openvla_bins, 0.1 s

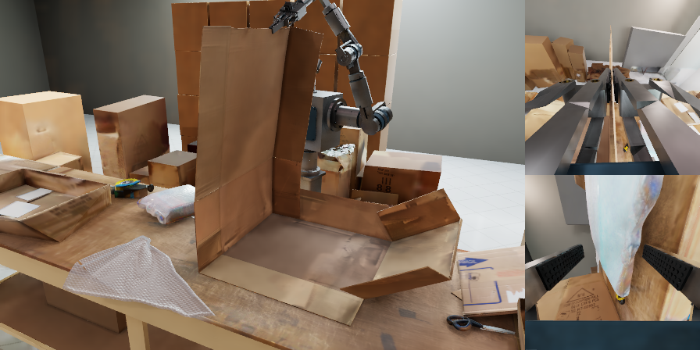R -283 81 2095, -48 59 -64, 17 79 59, 92. L 39 -558 1514, -49 64 -59, -86 -29 41, 4. Camera 862, 0 -94 -34

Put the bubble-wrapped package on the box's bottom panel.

128 128 128 128 129 128 141 128 128 128 128 128 128 0
